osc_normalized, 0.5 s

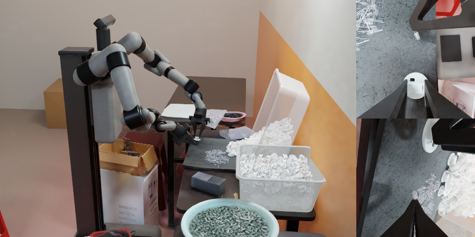R 380 35 51, 73 17 -66, 62 26 74, 0. L 390 115 57, -10 -48 -87, -99 8 7, 20. Camera 471 -1757 830, -9 94 -34, 100 9 0

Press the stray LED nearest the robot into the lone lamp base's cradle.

[-0.085, 0.079, 0.007, 0.238, -0.428, -0.062, 1.00, -0.003, -0.135, -0.071, 0.000, 0.000, 0.000, 0.66]
